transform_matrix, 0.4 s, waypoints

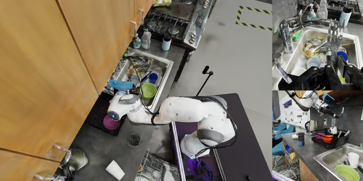R 405 411 426, 84 -29 -46, -28 -96 8, 17. Camera -182 421 1445, 45 -4 -89, -10 -99 0
matrix: 0.466 -0.284 0.838 0.405 -0.062 -0.955 -0.289 0.411 0.883 0.083 -0.463 0.426; gripper: 0.017

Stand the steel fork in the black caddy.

matrix: 0.506 -0.233 0.831 0.456 -0.036 -0.968 -0.249 0.416 0.862 0.096 -0.498 0.386; gripper: 0.000
